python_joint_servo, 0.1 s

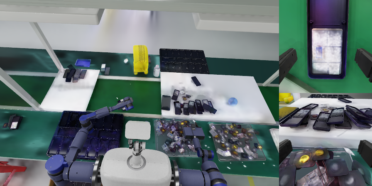R joints -96 72 116 -142 31 42 -2, 451 -426 108, 94 1 -35, 1 -100 2, 82. L joints -8 91 -8 -61 -48 89 -95, 620 172 28, 27 19 -94, 56 -83 0, 70. Camera -83 -14 1308, 56 3 -83, 6 -100 1
right.servo_j([-1.682, 1.256, 2.018, -2.484, 0.550, 0.735, -0.033])
right.gripper.move(0.082)
left.servo_j([-0.140, 1.590, -0.147, -1.057, -0.844, 1.555, -1.666])
left.gripper.move(0.070)

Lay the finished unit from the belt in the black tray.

right.servo_j([-1.683, 1.262, 2.014, -2.491, 0.543, 0.738, -0.033])
left.servo_j([-0.133, 1.589, -0.143, -1.054, -0.841, 1.544, -1.661])
left.gripper.move(0.069)
